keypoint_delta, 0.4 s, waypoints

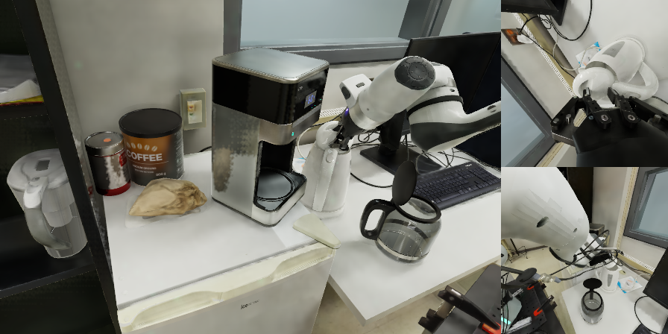R 271 394 794, -12 74 66, -26 62 -74, 46. Camera 659, 4 54 84, 100 -7 0

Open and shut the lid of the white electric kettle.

R488527462520440526533453567
